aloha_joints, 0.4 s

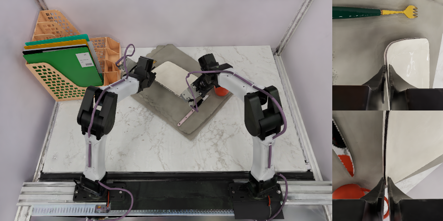R joints 21 120 92 -39 -9 -111, 472 -120 66, 30 30 -90, 64 64 43, 5. L joints -22 122 86 -9 -19 -71, 527 120 59, 73 5 -68, 59 -56 59, 4. Camera -161 20 950, 49 2 -87, 0 -100 -2
[-0.384, 2.137, 1.500, -0.155, -0.332, -1.243, 0.05, 0.370, 2.087, 1.613, -0.688, -0.149, -1.939, 0.06]

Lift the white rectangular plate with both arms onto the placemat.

[-0.377, 2.161, 1.453, -0.044, -0.330, -1.248, 0.00, 0.366, 2.123, 1.565, -0.586, -0.166, -1.956, 0.00]
